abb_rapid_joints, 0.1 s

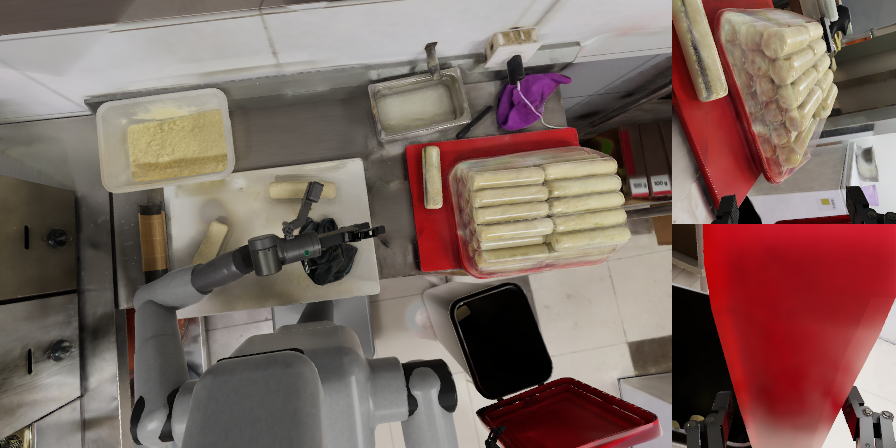R joints -83 4 12 -54 99 -58 39, -355 -547 -30, 33 -85 -41, -88 -43 19, 71. L joints -40 25 61 -119 -131 15 36, 294 -194 198, 15 -95 -29, -21 -31 93, 72. Camera 246 -100 952, 9 -1 -100, -11 -99 0
T_ROB_R: MoveAbsJ [-83.2,4.0,11.9,-54.4,98.5,-57.8,39.3], vmax, fine, tool0;
T_ROB_R: g_MoveTo 71.5;
T_ROB_L: MoveAbsJ [-39.7,24.7,60.7,-119.2,-130.9,15.1,35.7], vmax, fine, tool0;
T_ROB_L: g_MoveTo 71.6;

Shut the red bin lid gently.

T_ROB_R: MoveAbsJ [-85.5,5.8,6.8,-63.6,92.2,-61.4,26.7], vmax, fine, tool0;
T_ROB_R: g_MoveTo 72.2;
T_ROB_L: g_MoveTo 72.4;
